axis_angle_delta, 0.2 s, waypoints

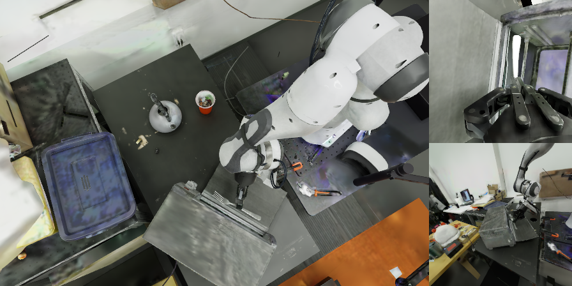R 426 118 124, 44 57 -69, 55 44 71, 7. Camera 537 122 1187, -13 -23 -97, -87 50 0

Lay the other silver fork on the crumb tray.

position: 1.7 -0.9 -0.9; rotation: 0.56 -0.47 -0.68 2.2; gripper: 0.0
